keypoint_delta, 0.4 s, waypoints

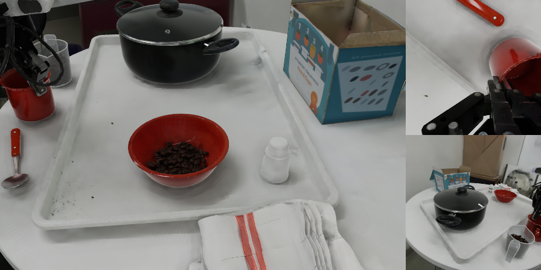R -311 369 614, 3 98 18, -78 -9 62, 5. Camera 442, 0 62 79, 100 0 0

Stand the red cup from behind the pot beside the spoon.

R507503505522502486483498514
